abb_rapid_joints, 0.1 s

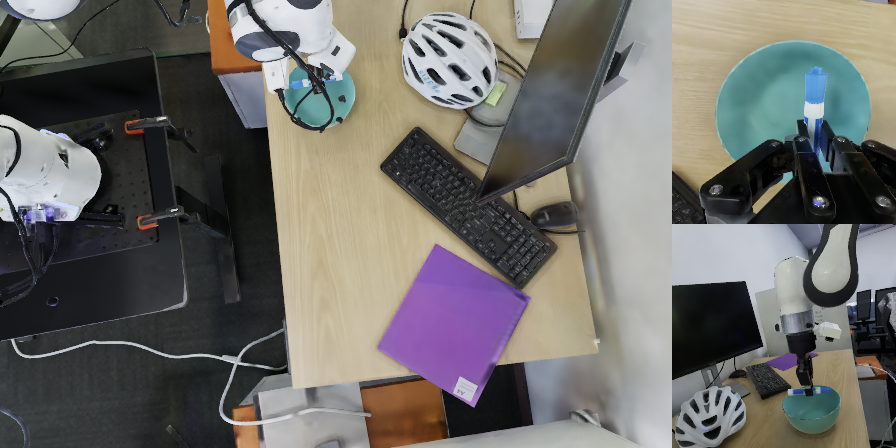R joints 23 40 -8 -119 16 160 1, 552 144 108, 0 3 -100, -1 100 3, 16. Camera 501 -348 1136, 3 15 -99, 98 -20 0
MoveAbsJ [23.3,40.4,-7.6,-119.3,16.4,159.9,0.7], vmax, fine, tool0;
g_MoveTo 16.3;

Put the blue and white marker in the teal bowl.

MoveAbsJ [24.8,40.5,-9.3,-118.9,15.2,158.7,3.0], vmax, fine, tool0;
g_MoveTo 0.1;
